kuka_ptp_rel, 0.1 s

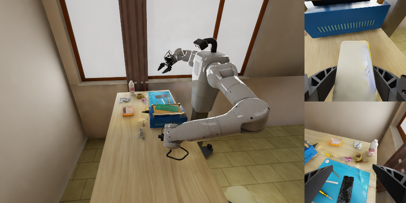R joints 12 56 -5 -129 55 31 49, 262 -411 264, 76 32 -56, 40 -91 3, 89. L joints 101 -13 -76 -97 -23 -15 -73, 254 277 43, -13 -66 -74, -98 19 0, 67. Camera 392 889 663, -3 -87 -49, -100 3 0

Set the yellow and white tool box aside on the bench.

L: PTP_REL {A1 -0.17, A2 -0.03, A3 -0.95, A4 1.28, A5 -1.83, A6 3.51, A7 1.78}
L: GRIP(48.5)
